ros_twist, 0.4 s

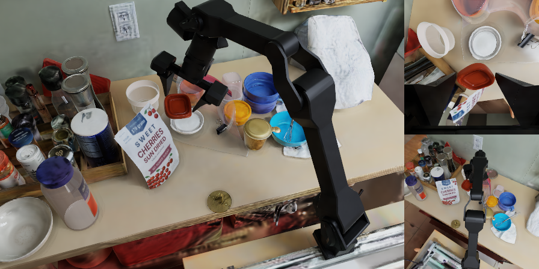R 393 247 130, 2 35 -93, -61 -73 -29, 73. Camera -194 347 712, 62 -16 -77, -25 -97 0

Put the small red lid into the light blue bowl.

twist: {linear: {x: -0.033, y: -0.152, z: 0.145}, angular: {x: 0.12, y: -0.38, z: -0.26}}
gripper: {position: 0.068}
